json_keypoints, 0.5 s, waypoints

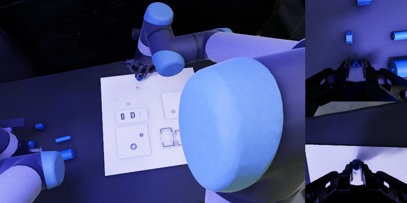R 599 -74 54, 3 22 -98, -12 -97 -22, 14. L 388 346 24, 0 0 -100, -12 -99 0, 25. Camera 146 8 748, 43 -12 -90, -26 -97 1
{"right": {"points": [595.4, -99.7, 171.1, 601.0, -57.2, 57.8, 596.9, -90.4, 50.3]}, "left": {"points": [388.0, 345.8, 143.7, 384.9, 324.1, 23.7, 390.4, 368.5, 23.8]}}

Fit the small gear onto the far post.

{"right": {"points": [599.6, -66.5, 167.5, 600.7, -56.7, 47.4, 598.2, -76.9, 47.5]}, "left": {"points": [388.0, 345.6, 143.7, 385.0, 323.9, 23.6, 390.5, 368.3, 23.8]}}
